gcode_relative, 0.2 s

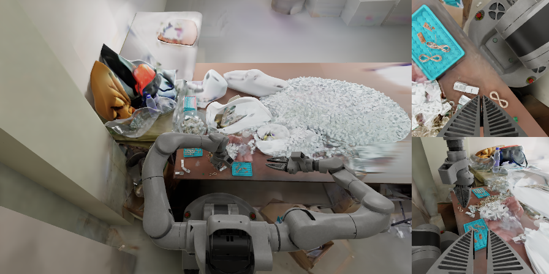R 461 -273 174, 32 81 -49, 93 -37 0, 24. L 485 16 49, 2 0 -100, -77 64 -2, 2. Camera -131 50 1296, 57 3 -82, 2 -100 -3

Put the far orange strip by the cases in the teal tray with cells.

T1 G91 G1 X0.0 Y0.0 Z0.0 A0.0 B0.0 C0.0 S25.1
T2 G91 G1 X6.3 Y18.7 Z5.9 A-0.3 B-0.8 C1.5 S0.0
